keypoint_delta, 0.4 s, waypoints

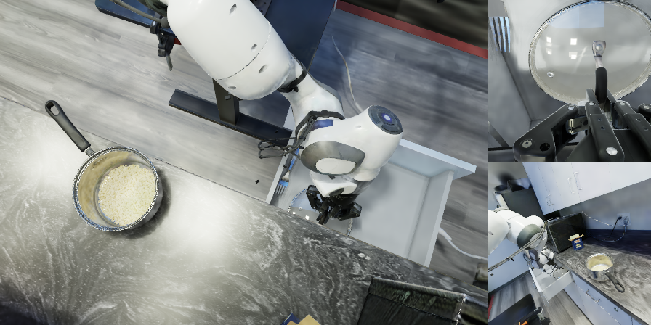R 196 897 86, -14 91 -40, 91 -4 -41, 13. Camera 823, 0 97 24, 100 0 0

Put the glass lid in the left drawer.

R504538500507499494485501506
